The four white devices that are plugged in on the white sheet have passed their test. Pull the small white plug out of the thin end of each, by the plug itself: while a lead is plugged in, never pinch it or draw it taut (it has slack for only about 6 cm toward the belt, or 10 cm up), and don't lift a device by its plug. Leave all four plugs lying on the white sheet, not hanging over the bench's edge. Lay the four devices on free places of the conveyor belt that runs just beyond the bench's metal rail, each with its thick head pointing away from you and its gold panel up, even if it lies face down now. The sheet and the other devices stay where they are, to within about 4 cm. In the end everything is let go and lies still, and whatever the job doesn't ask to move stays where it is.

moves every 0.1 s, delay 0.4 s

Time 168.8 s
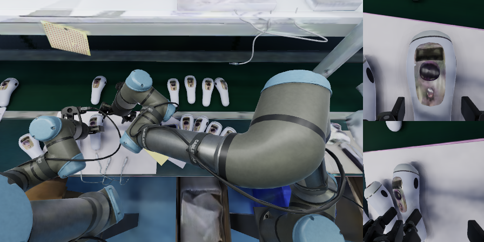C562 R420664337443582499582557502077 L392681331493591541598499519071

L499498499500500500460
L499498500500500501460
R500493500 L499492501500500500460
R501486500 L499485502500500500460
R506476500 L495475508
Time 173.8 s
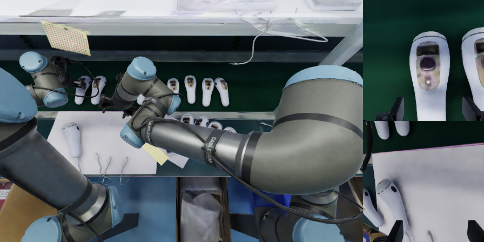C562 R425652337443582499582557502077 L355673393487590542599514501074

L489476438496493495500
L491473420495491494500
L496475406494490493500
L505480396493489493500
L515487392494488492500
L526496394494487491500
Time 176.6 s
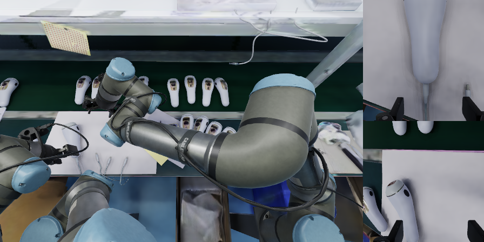C562 R408654339443582499582556511077 L380673295504598521589486543074

R455529486506491499500
R467524488504493499500
R480518491503496499500
R492511495
R498506498
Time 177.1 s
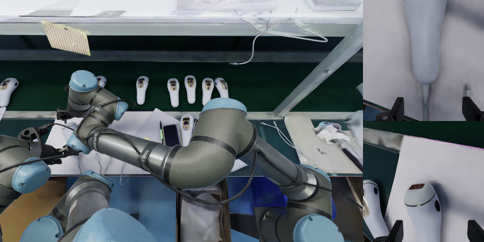C562 R375667334446584499579552532077 L380673295504598521589486543074

R500504499
R500504499
R501505499
R500503499
R500503499
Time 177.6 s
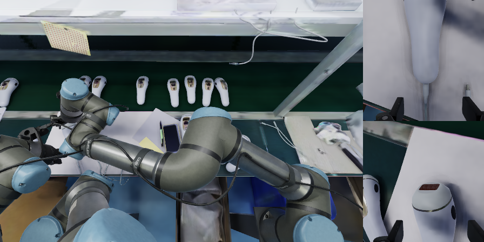C562 R368671331446584499578550538077 L380673295504598521589486543074

hold
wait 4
R498504500 L500504500500500500488
R495508500 L500508500500500500488
R493510500500500500506 L500512500500499500474
R493509500500500500506 L500513500500499500485
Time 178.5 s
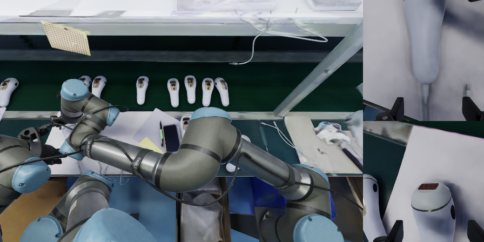C562 R368672331446584499578550538077 L380673295504598521589486543074

R493509500500500500506 L499513499500500500475
R493509500 L499513499500500500488
R493510500 L499513499500500500481
R493510500 L500514500500500499491
R493510500 L500513500500500499487
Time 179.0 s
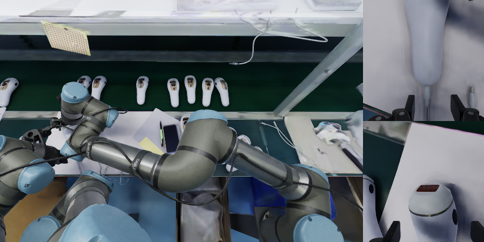C562 R366676331446584499578550538083 L380678295504598521589486544047

R493509500 L500513500500500500495
R494508500499500500494 L500512500500500500493
R494507500500500500494 L500511500
R497503500500500500460 L500506500500500500477
R500500500500500500460 L500502500500500501480
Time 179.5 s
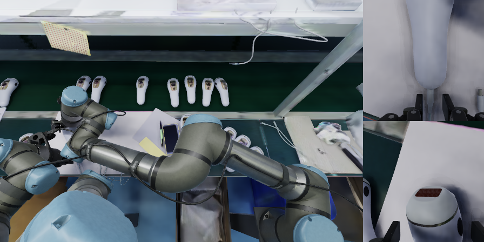C562 R363681331446584499578550538084 L380684295505598522589486544025

R501497500500500500460 L500500500500500500480
R501496500500500500460 L499501499500500500491
R499496502500500500460 L500501498500500500491
R498495505500500500460 L501501497500500500491
R496495508 L502500496
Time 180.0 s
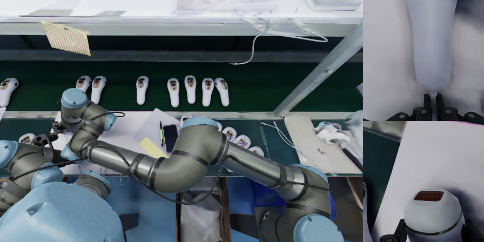C562 R361684331447585499578550538068 L380687295505598522589486543009

R496495509 L503501495
R497495506 L502500497500500500515
R499497502 L500500498500500500515
R502490501 L498492498500500500515
R503481501 L496484498500500500507
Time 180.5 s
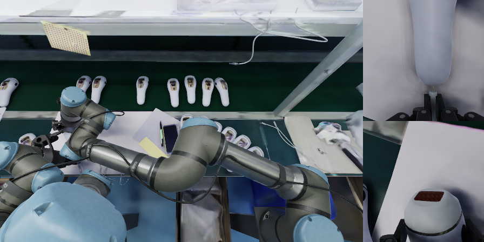C562 R361683332447585499578549538068 L380687295505598522589486543009

R509469501 L486473494500500500513
R514462501 L478469490500500500513
R516464501 L475470489500500501526
R513468502 L479474491500500501514
R507480502 L488485495500500500513
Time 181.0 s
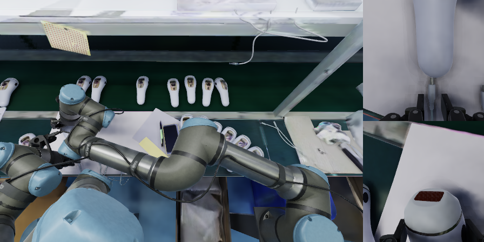C562 R361680333447585499578549538068 L380684293505598521589486543024

R503487501 L494493497
R500493501
R500494500
R499494501
R499494501
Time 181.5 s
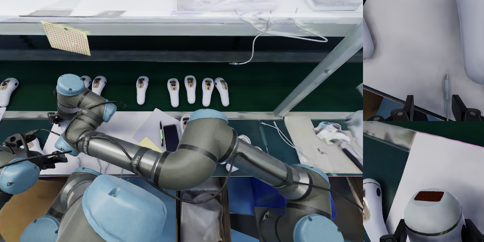C562 R366669334447585499578549538068 L371673289505598521589486543051

R500495501
hold
hold
hold
hold
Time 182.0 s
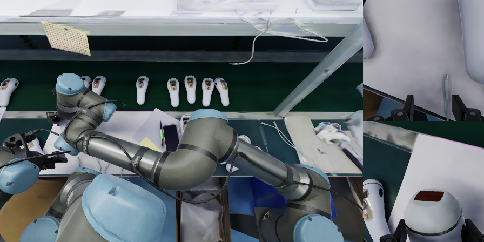C562 R366668334447585499578550538068 L371673289505598521589486543051

hold
R504491499497501506490 L500492502503500493500
R509483498495502511490 L500484504505501485500
R514478497494504515490 L499477506506502479505
R514478497494504515490 L500478506506503479505
R516479496494504515490 L501478506506502479507
R517479496494503515490 L501478507507502479500
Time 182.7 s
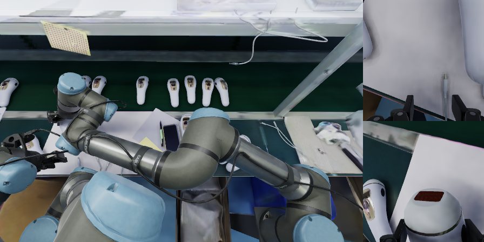C562 R367666334443582498576553537068 L371672290510597523588481543051

R518480496494503514490 L502478509506502479506
R518479497494503515490 L503478510507502479500
R519480497494503515490 L506477511506502479507
R519479496494504515490 L508477511507502479500
R520480496494504514490 L511477513506502479506
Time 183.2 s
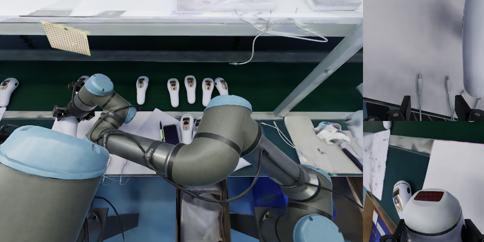C562 R373657332427568495564572528068 L372662292539587531579451537058

R520479496494504514490 L513478514506502479500
R520480496494503515490 L515477516506502479506
R519479496494503515490 L517477517507503479500
R519480496494503515490 L519477518507502479506
R518480497494503514490 L520477518506502479500
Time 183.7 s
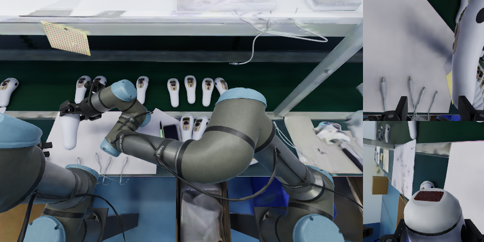C562 R383646331411546494544588516068 L375651298568562538556422527066

R518480497494503514490 L521477518506502480506
R517481497494503514490 L521477518506503479500
R516482497494504515490 L521477517507503479505
R515483498493504515490 L520477516506502479500
R512484499493504514490 L516477513506502480500
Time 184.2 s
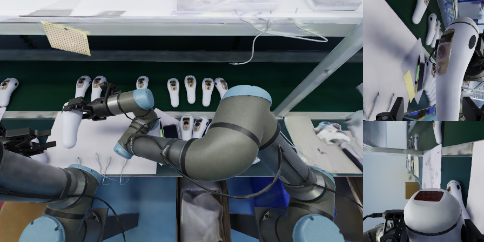C562 R391635329403522495522597506068 L383640306586532540528405517074

R508484498493503514490 L512477509506502479500
R503484499494503514490 L506477504507502479500
R500483499494503515490 L502477501507502479500
R499491500496502509490 L500485500504502487500
R499499500498501503490 L500494500501501494500
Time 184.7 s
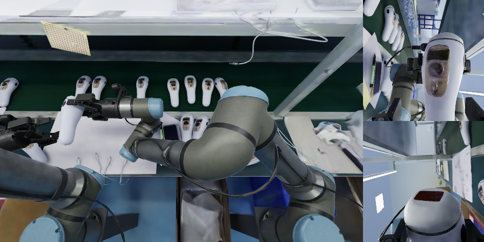C562 R398626328400500499500600497068 L391630312592502539499400507079

R499505500
R499504500
R500503500
R500503500
R500503500
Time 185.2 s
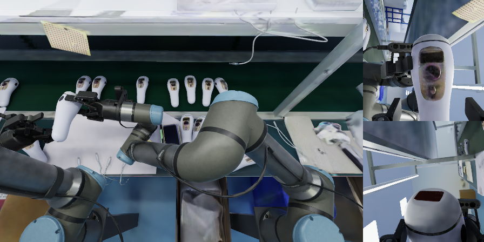C562 R399619328402483504482598490068 L392622314590476536474403500079

hold
hold
L504499502
L508498504499501500500
L511497506
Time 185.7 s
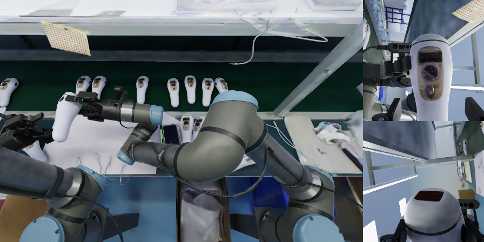C562 R399619328402483504483598490068 L392622314590476536474404500079

L511496505
L511496505
L511496504
L511497505500501500495
L511497504500501500495
L510497504500501500493
L509497504
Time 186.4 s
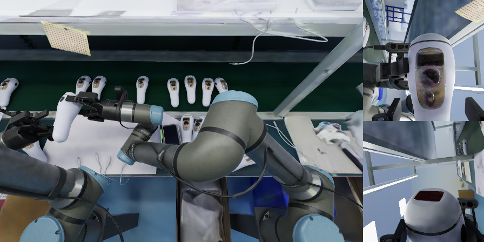C562 R399620328401483504483598490068 L397621316590476535474403501079

L506498502500500500460
L502499501500500500460
L499500499500500500460
L498499500500500500460
L498500500500500500460
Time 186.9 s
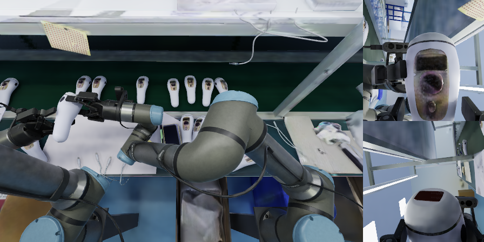C562 R399620328401483504483598490068 L401620318591476535474403501072

L498500500500500500460
R499500500500500500519
R499500500500500500519
R499500500500500500519
R499499500500500500513
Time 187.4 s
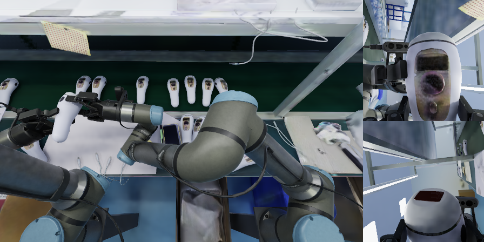C562 R399620328402483504483598490068 L402620318591476534474403501061

R503500500
R508501500
R513502500
R514499500
R514498499
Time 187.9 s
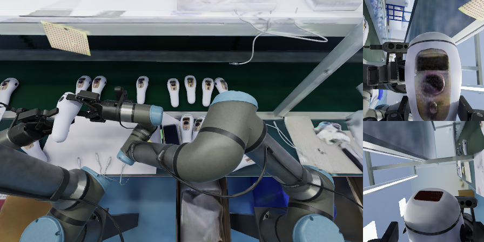C562 R398620328401483504483598490087 L401620318591476534474403501061

R514498499
R514498500
R514499500
R514499500500500492500 L498500500500500508490
R514498500500500484500 L497501500500500516490
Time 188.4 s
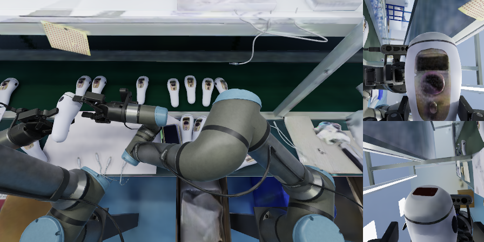C562 R403622328401484504483598490087 L401620318591476534474403501061

R514497500501500479500 L495501500500499521490
R513497500501500481500 L496502500499499519490
R510498500500500486500 L496501500499500514490
R511490500500500485500 L496493500500500516490
R513483500500500482500 L495485500500500518490
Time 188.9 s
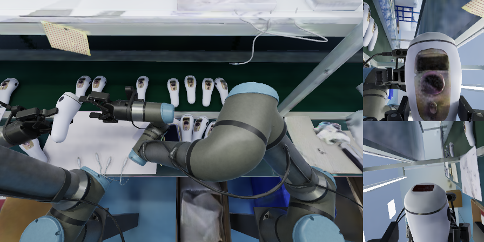C562 R409622328400496504496599490087 L400620318593487534486401501061

R511476500501500478500 L497480500500500522490
R506476501501500478500 L499480500500500522490
R501484500501500487500 L501488500500500514490
R500489500500500495500 L501495500500500506490
R500497500
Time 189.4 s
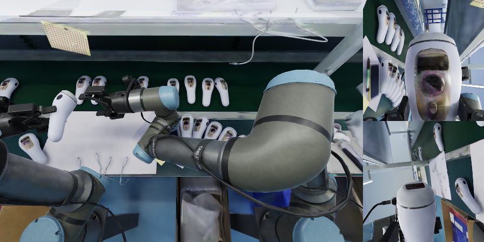C562 R414621328402522503521597490087 L399618318593510535510401502061

hold
hold
hold
L499501500
L496505501500502502490
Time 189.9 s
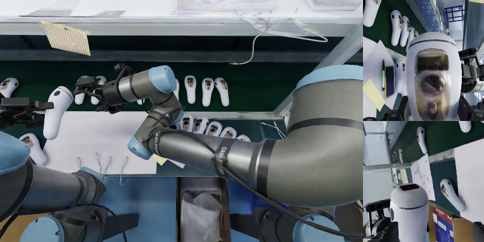C562 R415615328408540504539591490087 L398613318589528535529404503061

L492512503499503505490
L487519505498505508490
L482525506497506510490
L477530509497507511490
L472535512497507513490
L468539516497508516490
L463543520497508518490
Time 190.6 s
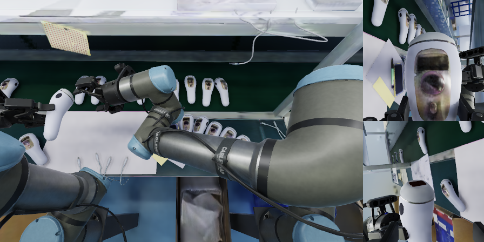C562 R415615328408540504539591490087 L395618319589534531535406503061

L460545525497508520490
L456547530498507521490
L453547536498506522490
L451547541499505523490
L451546546500504523490
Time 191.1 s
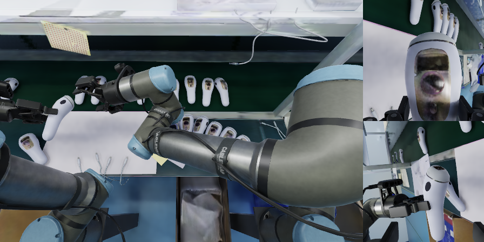C562 R415614328408540504539591490087 L381635325581556518557418501061

L452543551501503524490
L453540555502501524490
L455536558504500524490
L459532560505499522490
L463527561506498521490
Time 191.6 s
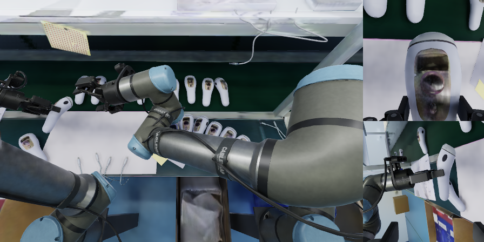C562 R415615328408540504539591490087 L359657343557582510582443497061

L468523560507497520490
L472519557508497519490
L477515554508497517490
L482511550508496515490
L486508544508496513490
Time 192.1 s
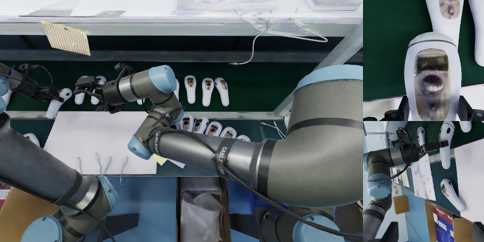C562 R415615328408540504539591490087 L340672370524596517597476495061

L490505538507497510490
L493503530506498508490
L495502522505498506490
L497501513503499504490
L498500506
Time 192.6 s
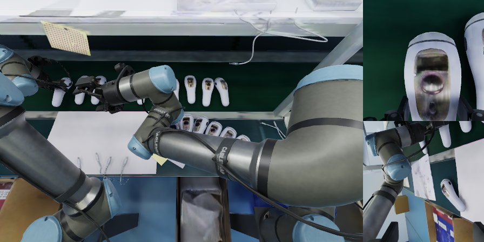C562 R415615328408540504539591490087 L331679392499596529600502499061

L499499503
hold
hold
hold
hold
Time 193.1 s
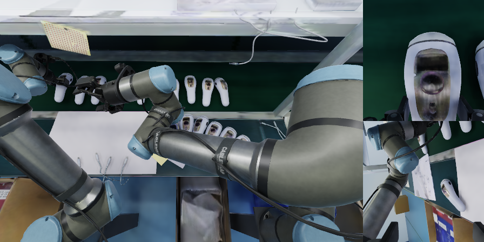C562 R415615328408540504539591490087 L329679400491594534600509501061

L500505500
L500509500
L500512500
L500512500
L501510499
L501508499
L500505500500500500517
L500504501500499500518
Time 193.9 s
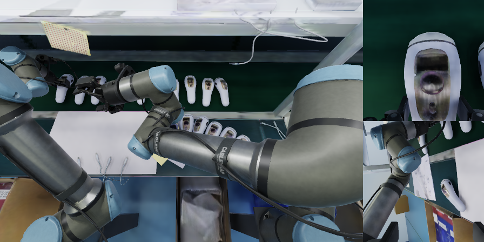C562 R415615328408540504539591490087 L329682400491594534600509501061

L500502501500499500518
L500501500500500500513
L500491496
L501481493
L502465483
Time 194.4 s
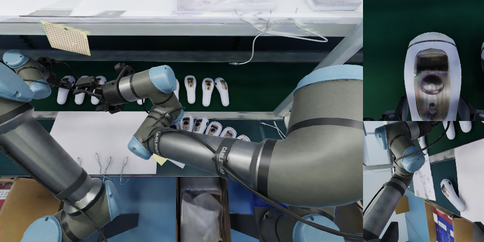C562 R415615328408540504539591490087 L329685400491594534600509501071

L503458476
L502458472
L501464473
L500480483
L500491492
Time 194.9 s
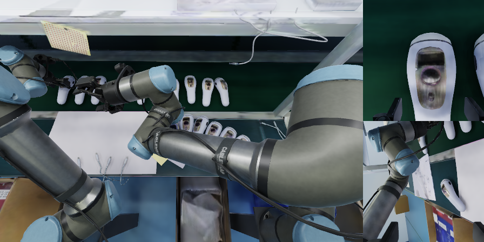C562 R415615328408540504539591490087 L329680398491594534600509501078

hold
hold
hold
hold
hold
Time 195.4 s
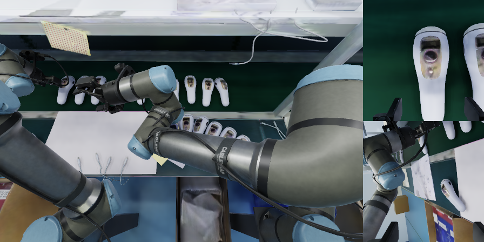C562 R415615328408540504539591490087 L330666388491594534600509501078

hold
hold
hold
hold
hold
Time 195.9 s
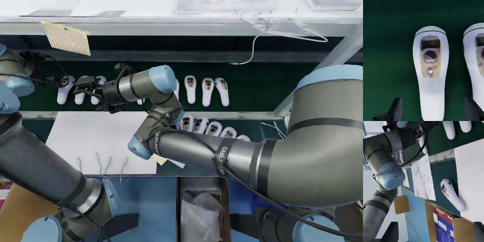C562 R415615328408540504539591490087 L330667388491594534600509501078

hold
hold
hold
hold
hold
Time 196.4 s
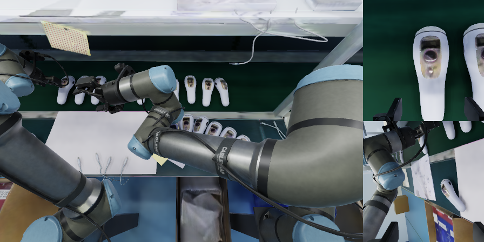C562 R415615328408540504539591490087 L330666388491594534600509501078

done
